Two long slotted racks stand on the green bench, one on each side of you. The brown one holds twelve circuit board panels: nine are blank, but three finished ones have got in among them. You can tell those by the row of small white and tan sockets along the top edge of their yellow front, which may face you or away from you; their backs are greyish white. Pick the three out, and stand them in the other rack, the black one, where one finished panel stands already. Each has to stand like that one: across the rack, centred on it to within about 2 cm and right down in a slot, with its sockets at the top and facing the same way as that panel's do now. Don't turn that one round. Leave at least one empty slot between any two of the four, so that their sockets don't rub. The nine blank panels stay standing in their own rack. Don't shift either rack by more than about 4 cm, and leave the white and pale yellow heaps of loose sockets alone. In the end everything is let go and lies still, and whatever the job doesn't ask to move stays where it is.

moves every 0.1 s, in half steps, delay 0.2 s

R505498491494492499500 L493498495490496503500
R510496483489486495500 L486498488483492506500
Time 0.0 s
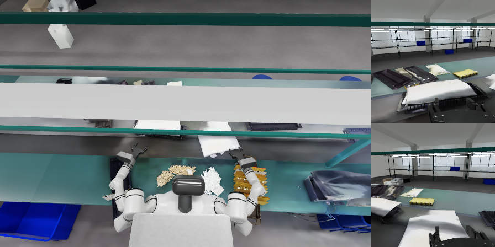C556 R580791397478530593597497524064e569781280 L416790404527528592595505470065e415778282

R521492473485478492500 L478496482473490511500
R522494465481472490500e605450502 L473498477467488510500e440476519
R528490464480472486500e604440508 L471490477467488512500e434470536
R526490463478470486500 L471492475465488510500
R524488463480470486500 L474490471465488508500
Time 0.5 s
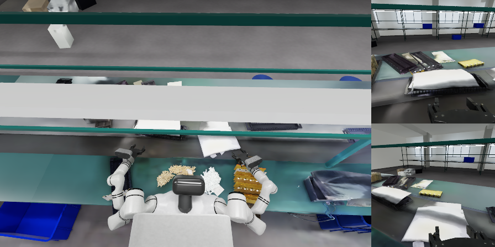C556 R584790391464542583591497541064e585774281 L412789400518548586598501479065e407775285

R526488465482470486500 L476488467467486508500
R526490463480470484500 L477488456466486506500
R526488465480472484500 L478486450466488506500
R524488465482472484500 L481486444464488504500
R524490463484470484500 L483484442464488504500
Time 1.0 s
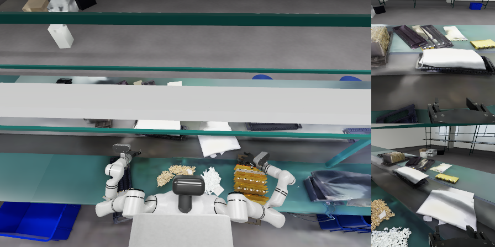C556 R590789381451561562577496564064e604758288 L406788390505574567600499493065e392764299

R524490463484470482500 L483486438464488504500
R524488465484472482500 L483486438466488502500
R526488465486472480500 L482486436466486500500e466420520
R528488462486472480500 L484486435466486498500e465416510
R528488462487472479500 L482486434464486498500
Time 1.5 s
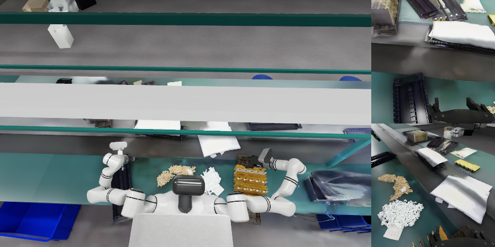C556 R596787371448576538557497582064e612742298 L403786373498592539600499507065e383748312

R526488465487472479500 L484486435464486498500
R526490465489472477500 L491488443467482496500e487440506
R526490465489472477500 L496488448471478495500e486440498
R528490462491474477500 L501488460475474495500
R528490464491474477500e505456495 L508490467479470494500
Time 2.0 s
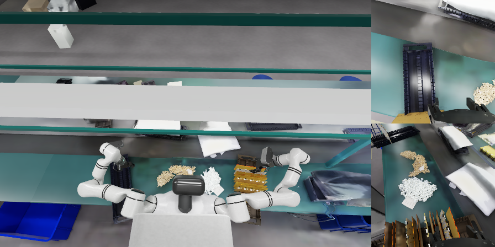C556 R603785361457589517533498595064e614731305 L400783357499600508597499523065e379732315

R523492469494478481500e505458491 L518492480485466494500e496464502
R518490480498484486500 L521494487489466495500e496456496
R511496487497492494500 L521492493491464495500
R503500494 L523492493491464495500
L526494495493464495500e498468496
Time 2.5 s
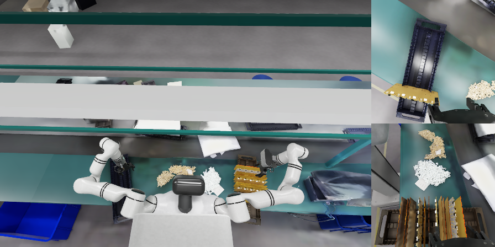C556 R608783354469595505514499599064e615723304 L404782350504600493586500551065e378723315

Re503482492 L525494493493466495500e494460487
Re503480490 L521492493493464493500
R504498500 L523494493493462493500
L525496493493462493500e496476482
L526496495495464491500e495472476
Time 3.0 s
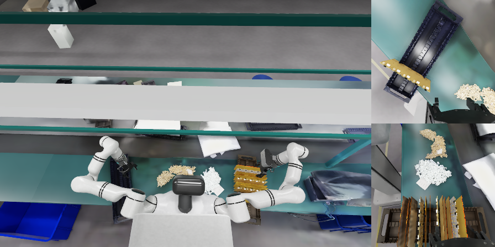C556 R608783354470595504513500599064e615721304 L411780348513599489563500577065e377718314

L522494495497464492500
L521496493497468492500
Re501482492 L514496496497480494500
Re501482492 L512498497498482496500
L514496498500480496500
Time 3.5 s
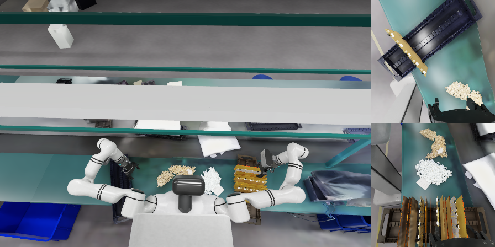C556 R608783353469595504513500599064e615720304 L417779347523597491536500593065e376715310

L514496496499480494500
L510498497500484496500
L510498497500484496500
L514496498499482494500
L508498497500488496500
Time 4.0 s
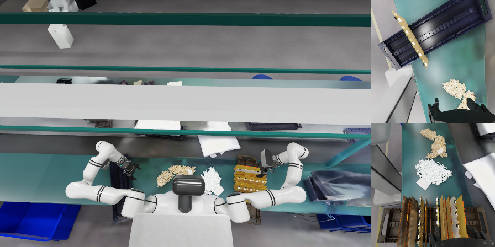C556 R608783353469595504513500599064e615718303 L420779346529596494520500598065e375714306

hold
hold
hold
hold
R505518493500500502460
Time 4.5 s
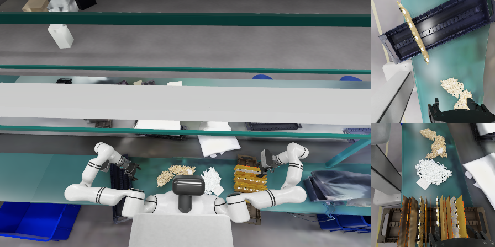C556 R608783353469595504514500599064e615718303 L421778346531595496513500599065e375714304

R513536488500500504460
R518554480501502506462
R518560478501502506481
R512544484498502504492
R509536489500500504500
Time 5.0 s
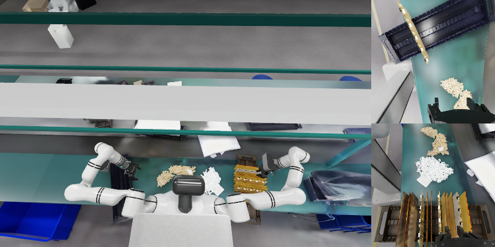C556 R611791351467594505513499599019e616722301 L421778346531595496513500599065e375714304

R507534491500500504500
R509534487498502504500
R507528491
R503520494
R501516494500500504500
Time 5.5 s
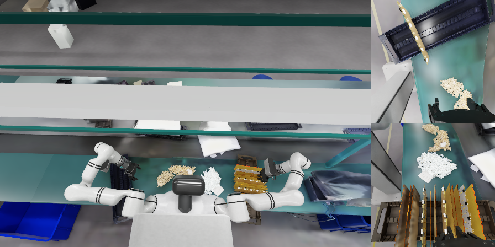C556 R614800348464593505514500599014e615726300 L421778346531595496513500599065e375714304

R503516494
R502516496
R502514498
R502514496
R502512496
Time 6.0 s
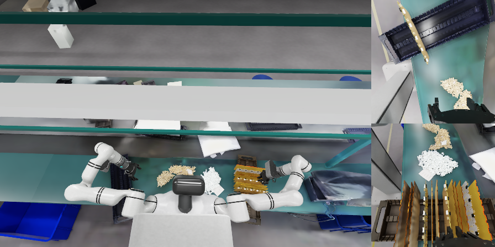C556 R615804346463593505514500599014e615729300 L421778346531595496513500599065e375714304

R500508498
R500504500
hold
hold
hold
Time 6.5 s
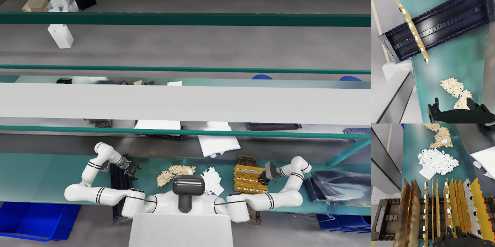C556 R616805345463593505514500599014e615729300 L421778346531595496513500599065e375714304

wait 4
R500504498
R500508496
R500510496
R502510496
R502510498
R502512498
R500510500
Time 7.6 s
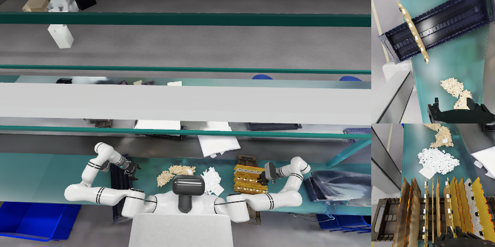C556 R616807345462593505513500599014e615730300 L421778346531595496513500599065e375714304

R500508500
hold
hold
hold
hold
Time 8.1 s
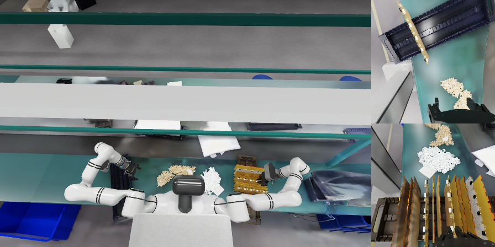C556 R616809345462593505514500599014e615732300 L421778346531595496513500599065e375714304

R500506500
R500514500
R500518498
R500516500
R500510500500500502486
R500504500500500502486
R500502500500500500494
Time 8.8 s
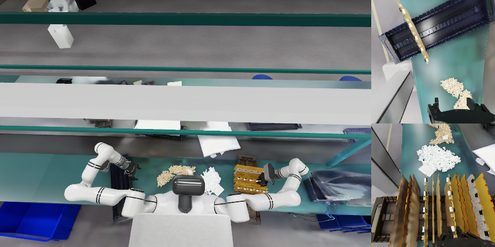C556 R616812345462592505513500599010e614733300 L421778346531595496513500599065e375714304

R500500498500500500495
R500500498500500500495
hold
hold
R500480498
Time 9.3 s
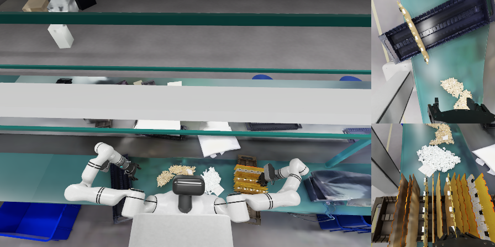C556 R616812345462592506513499599006e614732300 L421778346531595496513500599065e375714304

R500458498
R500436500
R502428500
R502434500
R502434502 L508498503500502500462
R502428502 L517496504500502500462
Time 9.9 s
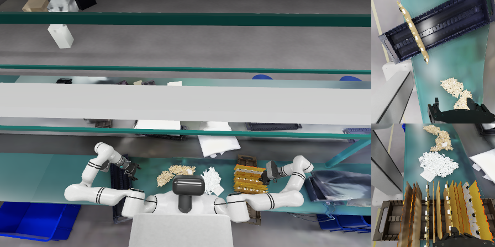C556 R616800345462592505514500599000e615727299 L421778346531595496513500599065e375714304

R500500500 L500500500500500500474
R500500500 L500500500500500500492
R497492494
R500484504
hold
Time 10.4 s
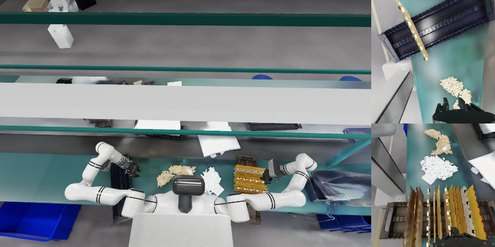C556 R616793344462592505513500599000e616724299 L423778346531595496513500599028e375714305

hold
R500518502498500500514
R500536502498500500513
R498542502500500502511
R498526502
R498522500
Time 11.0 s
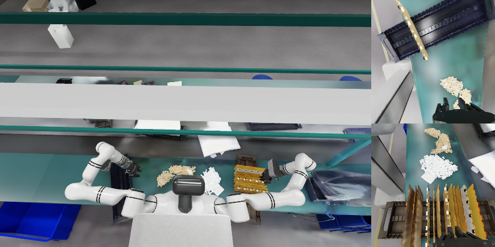C556 R616796345462592505513500599012e616724300 L423778346531595496514500599028e375714305

R498522500
R500520498
R500518498
R500516500
R500516500
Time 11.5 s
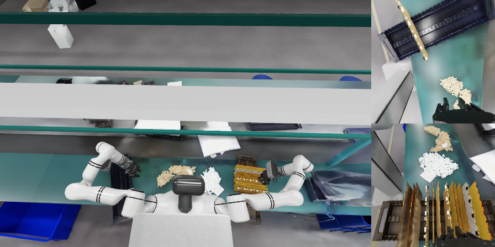C556 R615802345461592505513500599013e615728300 L423778346531595496514500599028e375714305

R500516500
R500512500
R500506500
hold
hold
